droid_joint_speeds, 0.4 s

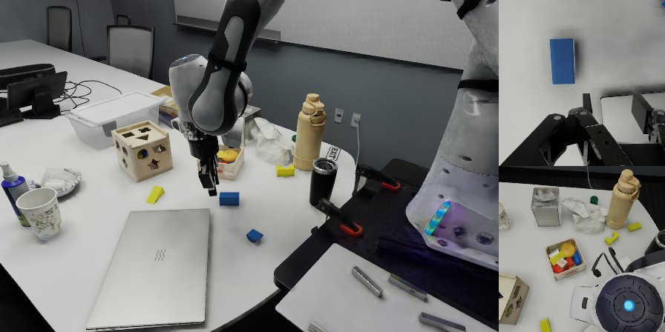R joints 18 42 -2 -119 -9 155 -16, 514 138 100, -9 -11 -99, -64 76 -3, 45. Camera -13 594 599, 56 -64 -53, -75 -67 1

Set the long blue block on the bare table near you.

[-0.11, 0.07, -0.03, 0.01, -0.02, 0.06, -0.11, 0.36]
